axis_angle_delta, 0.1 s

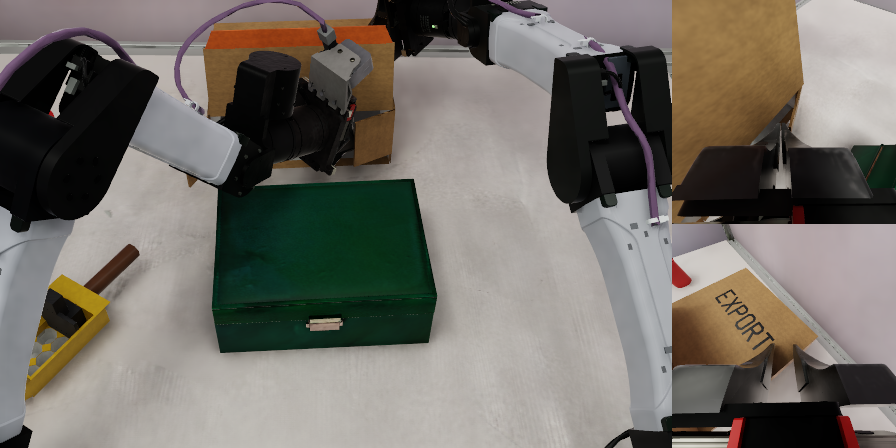R 644 -51 115, 55 79 -28, 83 -56 3, 30. L 490 -24 55, 68 -66 -34, -71 -70 -6, 0. Camera -246 -5 699, 67 0 -74, 1 -100 1

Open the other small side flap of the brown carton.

right position: -0.1 0.0 -0.6; rotation: -0.32 0.95 -0.01 1.3; gripper: 3.0
left position: -1.8 -1.1 0.3; rotation: 0.00 0.92 -0.40 7.5
